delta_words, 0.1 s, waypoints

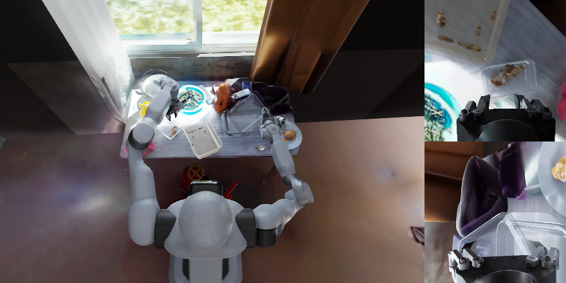R 362 1214 877, 3 57 82, 13 81 -57, 88. L -219 1190 811, -8 100 4, -72 -3 -69, 43. Camera 1317, 2 88 48, 100 -2 0

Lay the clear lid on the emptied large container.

R left 4 down 28 away 13 tipnear 1 open 1 L right 0 tipaway 0 close 1
